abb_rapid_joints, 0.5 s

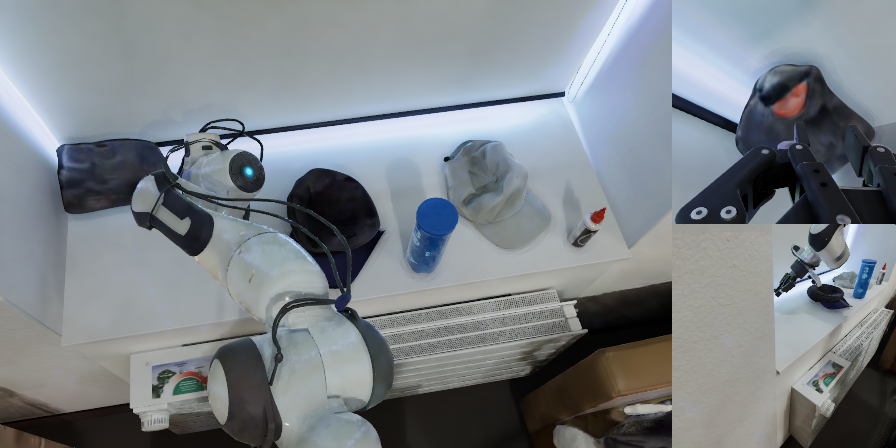R joints -3 54 30 -85 27 162 -75, 768 337 117, 34 59 -73, -87 50 0, 33. Camera 152 -8 1154, 46 0 -89, 0 -100 0
MoveAbsJ [-2.6,53.8,30.5,-84.5,26.5,162.4,-74.9], vmax, fine, tool0;
g_MoveTo 32.7;

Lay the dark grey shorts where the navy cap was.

MoveAbsJ [8.4,69.3,24.4,-62.9,25.0,159.4,-70.9], vmax, fine, tool0;
g_MoveTo 33.0;
